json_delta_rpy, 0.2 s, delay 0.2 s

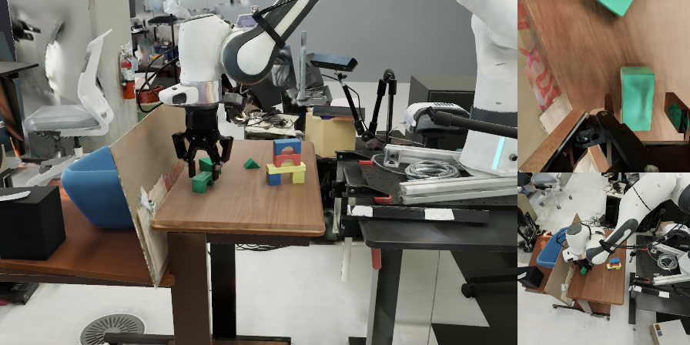R 680 150 33, 0 0 -100, -97 25 0, 54. Camera 463 1219 428, 8 -94 -34, -100 -9 0

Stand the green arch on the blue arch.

{"arm": {"position": {"x": -0.4, "y": 0.5, "z": -1.6}, "grip": 0.13}}
